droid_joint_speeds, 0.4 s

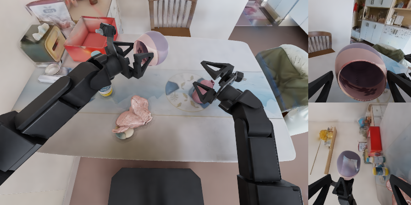R joints 1 7 -3 -109 -97 -19 42, 536 -133 218, 75 67 -1, -1 -1 -100, 99. L joints 24 -34 -40 109 52 2 -18, 575 69 282, 70 -71 -8, -69 -70 17, 91. Torso joints 53. Base. Camera 218 24 573, 50 0 -86, 1 -100 1

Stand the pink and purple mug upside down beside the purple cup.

[0.04, -0.12, 0.09, -0.06, 0.14, -0.01, -0.16, 0.00, 0.01, 0.22, -0.17, -0.45, -0.31, -0.45, 0.66, 0.19, 0.000, 0.000, 0.000, 0.000]
